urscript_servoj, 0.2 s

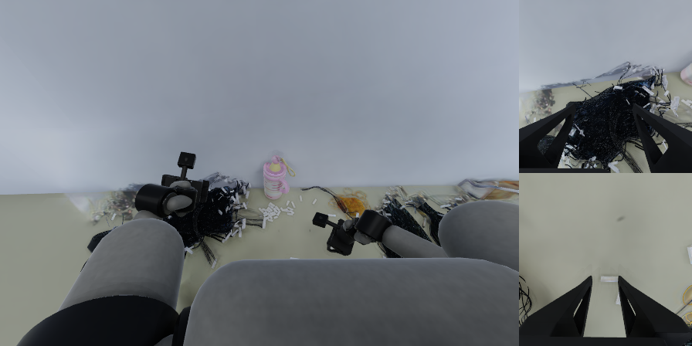R joints 14 62 -24 -137 -7 65 -37, 329 -206 27, 8 15 -99, 83 -56 -2, 40. L joints 26 39 18 -148 39 65 18, 462 290 200, 74 12 -66, -3 -98 -21, 89. Torso joints 693. Base. Camera 63 62 678, 69 -1 -72, -1 -100 0
servoj([0.2447, 1.0791, -0.4218, -2.3840, -0.1144, 1.1406, -0.6490]) # right
rq_move(141) # right
servoj([0.4509, 0.6838, 0.3066, -2.5807, 0.6831, 1.1346, 0.3100]) # left
rq_move(3) # left
set_torso([0.693])
set_base([0.000, 0.000, 0.0000])

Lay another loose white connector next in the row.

servoj([0.2073, 1.1192, -0.4045, -2.4107, -0.0954, 1.1429, -0.6946]) # right
rq_move(158) # right
